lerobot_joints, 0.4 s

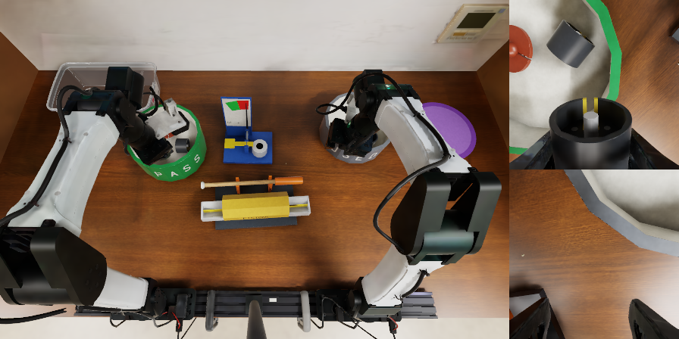R joints 1 111 90 -64 -8 14, 387 -218 123, 8 16 -98, -21 -96 -17, 53. L joints 0 96 84 -66 3 50, 352 238 182, 20 -7 -98, -76 -64 -11, 43. Camera 43 1 785, 39 1 -92, 1 -100 0
{"right_j1.pos": 0.7, "right_j2.pos": 111.0, "right_j3.pos": 89.8, "right_j4.pos": -64.3, "right_j5.pos": -8.5, "right_j6.pos": 14.1, "right_grip.pos": 57, "left_j1.pos": 0.0, "left_j2.pos": 95.9, "left_j3.pos": 84.4, "left_j4.pos": -66.4, "left_j5.pos": 3.2, "left_j6.pos": 49.6, "left_grip.pos": 47}

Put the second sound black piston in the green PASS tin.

{"right_j1.pos": -4.2, "right_j2.pos": 114.3, "right_j3.pos": 94.2, "right_j4.pos": -64.6, "right_j5.pos": -6.7, "right_j6.pos": -14.4, "right_grip.pos": 59, "left_j1.pos": 6.6, "left_j2.pos": 106.5, "left_j3.pos": 90.0, "left_j4.pos": -65.4, "left_j5.pos": 3.2, "left_j6.pos": 39.0, "left_grip.pos": 35}
